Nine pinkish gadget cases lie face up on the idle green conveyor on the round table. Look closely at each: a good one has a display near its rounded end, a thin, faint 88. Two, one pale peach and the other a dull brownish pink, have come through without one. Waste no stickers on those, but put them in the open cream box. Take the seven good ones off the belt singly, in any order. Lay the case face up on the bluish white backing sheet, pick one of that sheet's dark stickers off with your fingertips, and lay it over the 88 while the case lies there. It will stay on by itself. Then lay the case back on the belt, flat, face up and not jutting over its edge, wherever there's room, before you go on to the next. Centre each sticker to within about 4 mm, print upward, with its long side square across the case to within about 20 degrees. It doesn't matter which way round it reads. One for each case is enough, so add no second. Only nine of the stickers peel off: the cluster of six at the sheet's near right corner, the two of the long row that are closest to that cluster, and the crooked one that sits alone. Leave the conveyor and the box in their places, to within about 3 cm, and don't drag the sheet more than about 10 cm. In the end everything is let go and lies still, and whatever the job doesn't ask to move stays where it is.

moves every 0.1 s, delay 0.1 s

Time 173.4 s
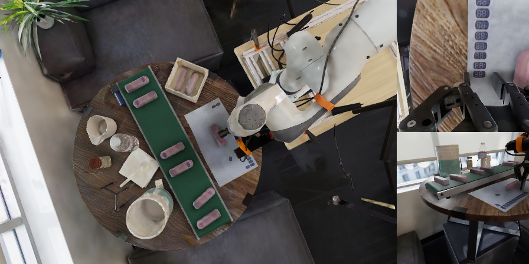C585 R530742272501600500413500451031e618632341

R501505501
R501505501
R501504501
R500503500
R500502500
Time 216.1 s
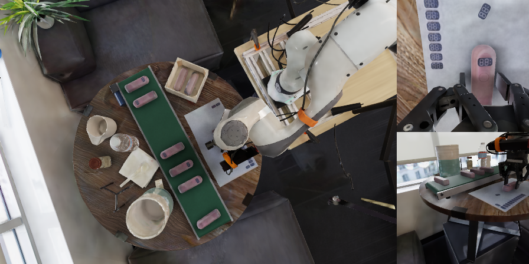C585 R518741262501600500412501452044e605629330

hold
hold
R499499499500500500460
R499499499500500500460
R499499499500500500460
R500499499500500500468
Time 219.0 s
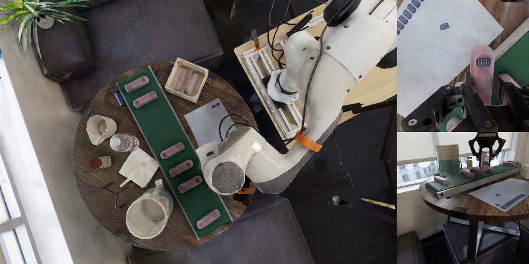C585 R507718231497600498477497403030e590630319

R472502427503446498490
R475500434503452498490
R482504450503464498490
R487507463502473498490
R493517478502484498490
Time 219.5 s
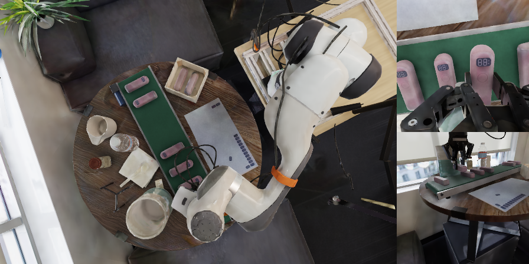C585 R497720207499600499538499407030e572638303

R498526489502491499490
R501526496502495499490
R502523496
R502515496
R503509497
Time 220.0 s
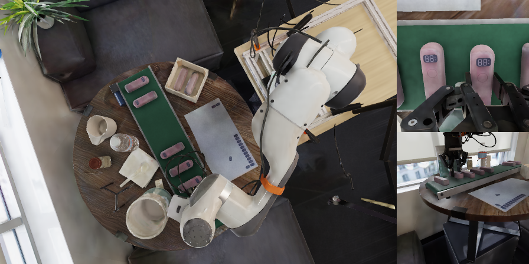C585 R495729204501600501547500412030e566642299

R504505498
R504502499
R504502499
R504502499
R504502499
R504501500
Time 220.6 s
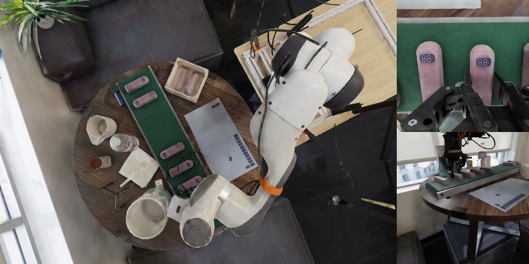C585 R495730203501600500547500412030e566643298

R503500501
R502499502
R501498503
R500498503
R500498502
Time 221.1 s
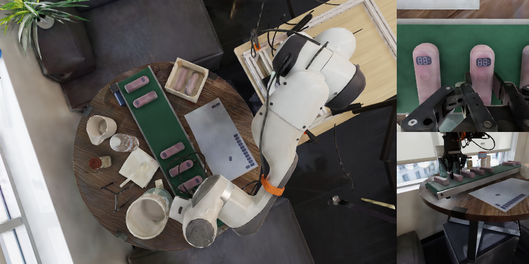C585 R496731203500600500548500412030e566642298

hold
hold
hold
hold
hold
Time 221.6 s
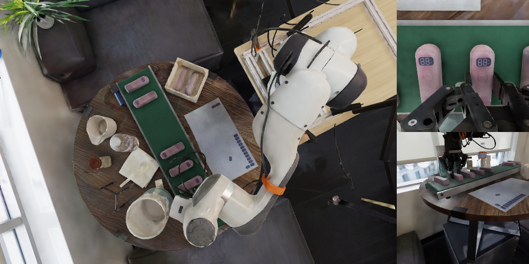C585 R496730203500600500548500412030e567642299

hold
R500501499500500500515
R500500499500500500515
R500500499500500500515
R500500499500500500509
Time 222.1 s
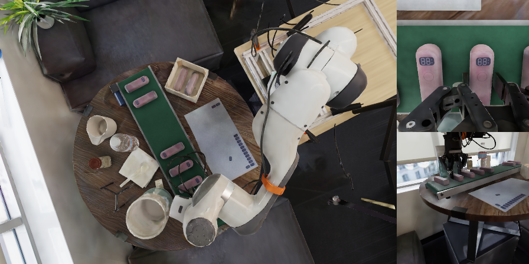C585 R496730203500600500548500412040e567642299

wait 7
R500496499
R500492499
R500481499
R500471500
R503469497
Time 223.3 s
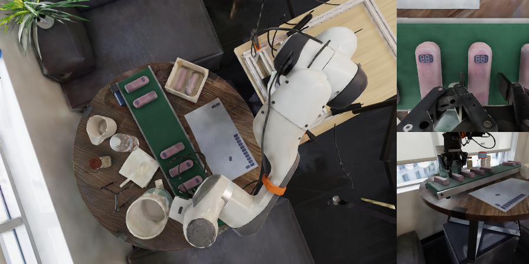C585 R495728202499600499548500412045e567642298

R507472495
R514482483502498498500
R519491473502496498500
R522498464502495497500
R522502459503495497500
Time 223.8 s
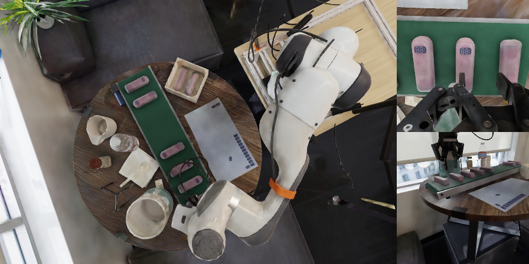C585 R499720197498600498551499414045e568642297

R515503466503496498500
R509503474503498498500
R503502485502500498500
R499501493502502498500
R498500498502503498500
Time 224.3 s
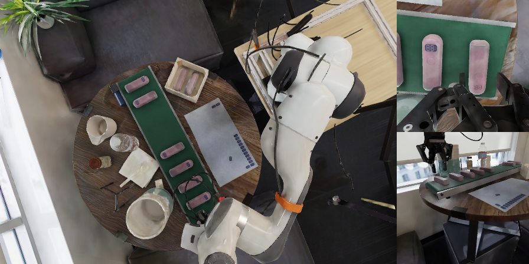C585 R504720186499600498557499418045e567646291

R499500500503503498500
R500500501503502498500
R500501501503502498500
hold
hold
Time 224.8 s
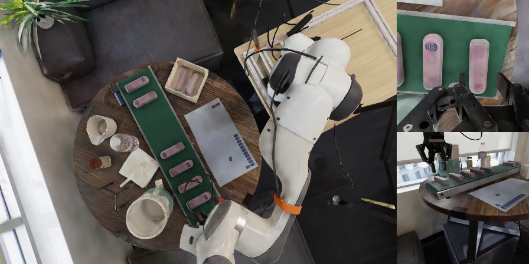C585 R504720186499600500556500417045e566647290

hold
hold
hold
hold
R501499501
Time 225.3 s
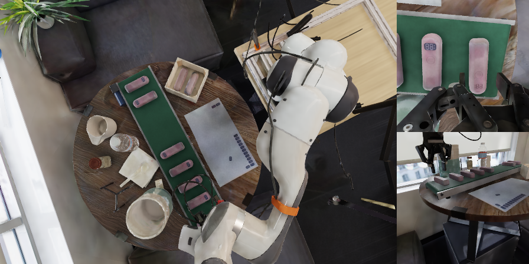C585 R504721186501600501555500416045e565648289

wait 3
R503503501
R504507501
R504519502
R503530502
R501532500
R499530499
R498520498
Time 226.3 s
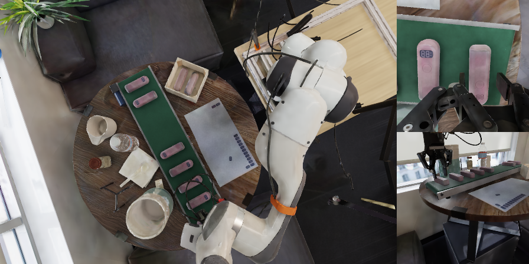C585 R505727187502600503556501417044e565648289

R498511499498500502500
R497505498497500502500
R497502498497500502500
R498502499498500502500
R498502499
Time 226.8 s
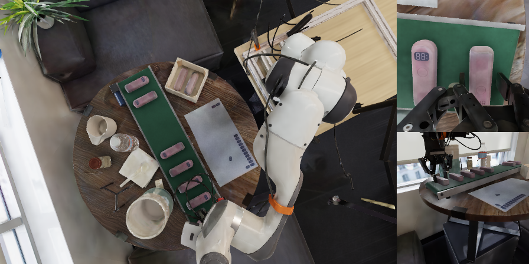C585 R505730186502600502556501417044e564649289

R499502501
hold
R500499503
R500498503
R499498502
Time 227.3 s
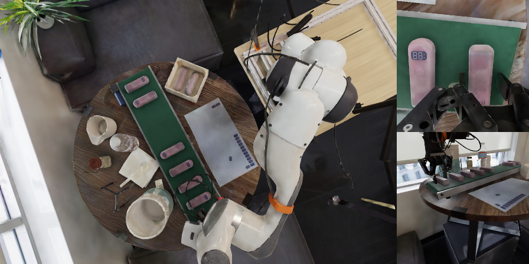C585 R505731186500600501556500417044e564648289

hold
hold
hold
hold
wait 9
R500500499499500500460
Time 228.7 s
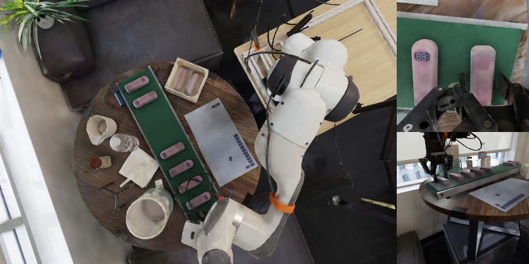C585 R505731187500600501556501417044e565648290

R500500499499500500460
R500500499500500500460
R501501500500500499467
R501501500500500499471
R501500500500500499471
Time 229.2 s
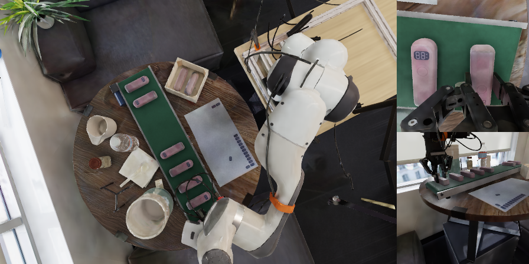C585 R505730186500600501556501417030e565648290

R501501500500500499471
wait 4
R501500500
hold
R501495500
R501490500
R501477501
R501464502
R503462512500503499490
R506465522500505499490
R511475544500509500490
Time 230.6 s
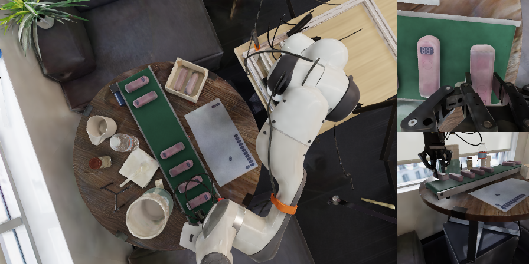C585 R504724187500600500555500416030e566646291

R514484562501513500490
R518491581501517500490
R521493590500519501490
R523495595499520502490
R524496597499521502490
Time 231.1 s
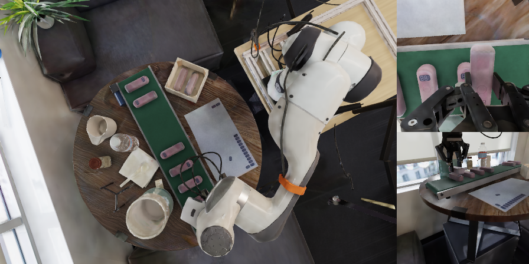C585 R506720207502600502541501409030e574638303

R526497596498521503490
R526498595498521503490
R525505591498520503490
R524512587498520503490
R521526573498517504490
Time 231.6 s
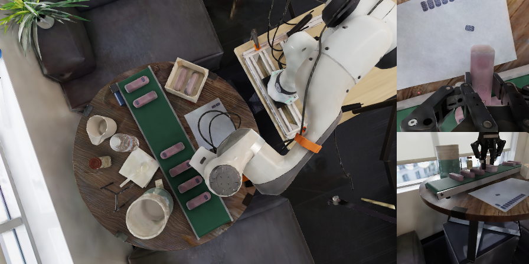C585 R511720236503600503519502402030e591630321

R519538560498514504490
R516545540498510503490
R512547524498507503490
R507537512498504503490
R504527506498503502490
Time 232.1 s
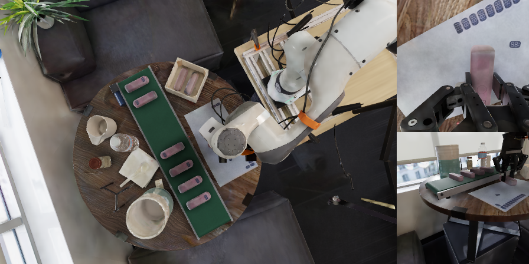C585 R517735257502600502504502400030e602629330

R502515503498502502490
R500507501498502502490
R499502500499502502490
hold
hold
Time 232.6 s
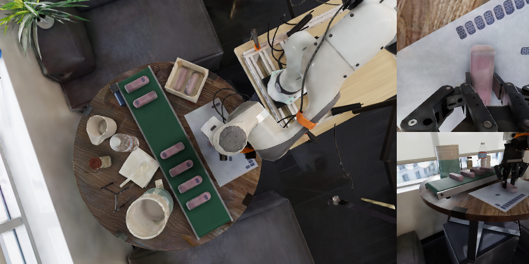C585 R518741259502600501503501400030e602629330

hold
R499499500499501502515
R499499500499501502515
R500499501499501501515
R502499501500500501509
R502499501
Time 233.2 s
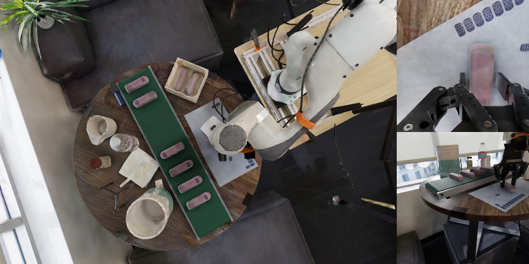C585 R517741258501600500502500400044e602629330

R502498501
R502498501
hold
hold
hold
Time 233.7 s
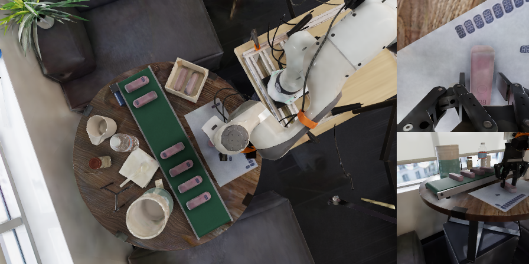C585 R518740258500600500502500400045e603629330

hold
R499495500
R499490500
R500478499
R500468499
R506469493
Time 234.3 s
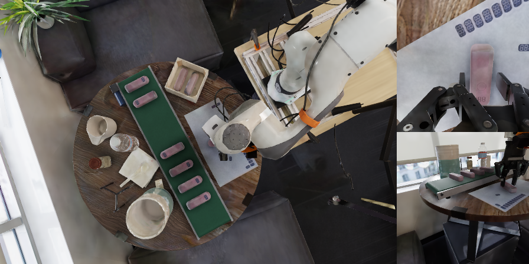C585 R517739259499600500502500400045e604629331

R510474487
R520484473
R528492461501500497500
R530501458501500497500
R528507460502500497500
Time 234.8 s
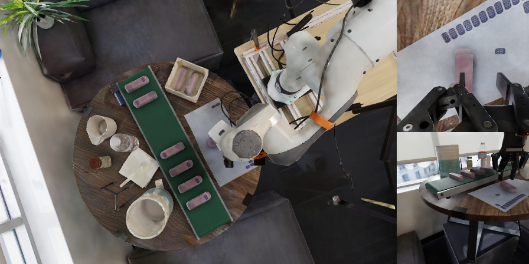C585 R521731253497600499502499400045e607630332

R518520472502500497500
R508530481501500497500
R500531488
R498529492
R499519494
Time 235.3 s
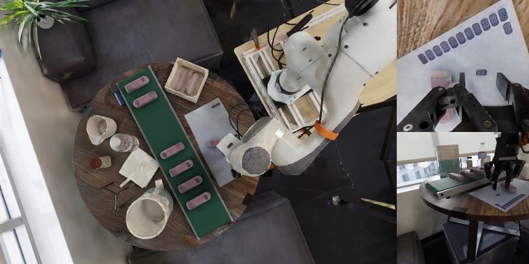C585 R528737244499600500502500400045e605629329

R499510495
R499504495
R499502495
R499502495
R500502496
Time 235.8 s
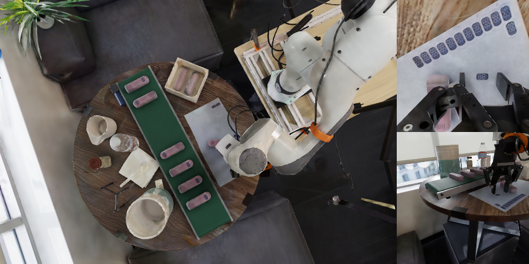C585 R528741244499600500502500400045e602629327

R500502496
R499501497
R499500498
R498499499
R498498499
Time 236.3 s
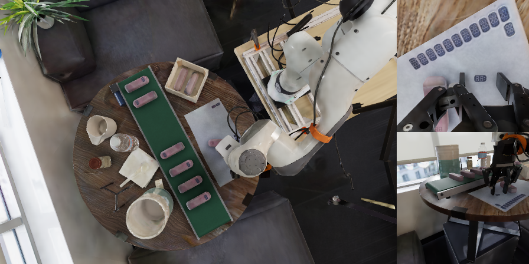C585 R529741243500600500502500400044e601629327

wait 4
R501500502
R501500502
R501500502
R501500502
R501500502
R501500502
R501500502
R501500502
hold
hold
